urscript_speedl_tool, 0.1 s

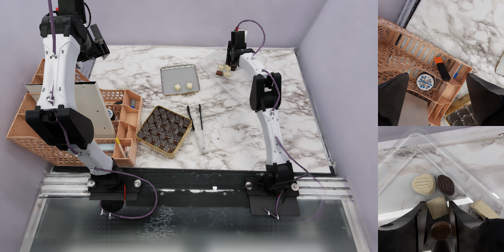R 242 818 865, 11 59 80, 99 0 -13, 30. L -352 546 568, -32 77 55, 87 0 50, 86. Camera 839, 0 88 48, 100 0 0

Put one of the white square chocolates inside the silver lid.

speedl(in_tool([0.100, -0.043, -0.089, 0.03, 0.17, 0.04]), a=5) # right
rq_move(255) # right
speedl(in_tool([0.000, 0.000, 0.000, 0.00, 0.00, 0.00]), a=5) # left
rq_move(2) # left
